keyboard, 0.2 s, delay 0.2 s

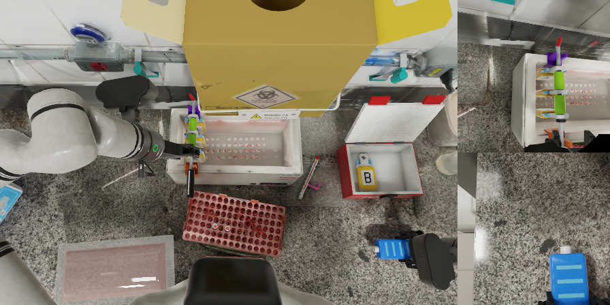R 451 779 -26, -10 99 0, -1 0 100, 48. L -96 612 180, 30 94 17, 95 -30 -1, 39. Camera 845, 0 96 29, 100 0 0

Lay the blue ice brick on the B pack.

R> a4 r30 w34 x44
